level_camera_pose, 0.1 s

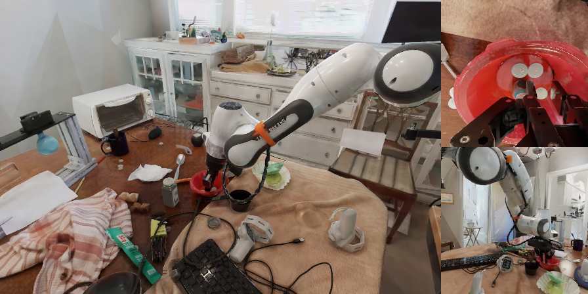R -47 586 692, -22 97 7, -36 -1 -93, 25. Camera 625, 0 51 86, 100 1 0
R488647423478597507464499407025

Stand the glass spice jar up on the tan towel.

R488646423479598508463500407025
